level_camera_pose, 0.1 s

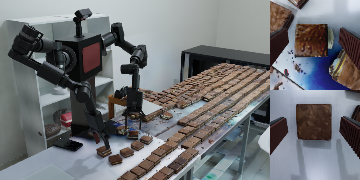R -169 791 1328, 18 96 19, 71 0 -70, 73. L -11 787 1505, -6 85 -52, -100 -1 9, 73. Camera 846, 0 34 94, 100 0 0
R458698582518596519571500430073 L497697626494585448400499509073

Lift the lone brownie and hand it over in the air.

R458698582518596519571500430074 L498693626495585448400499508074
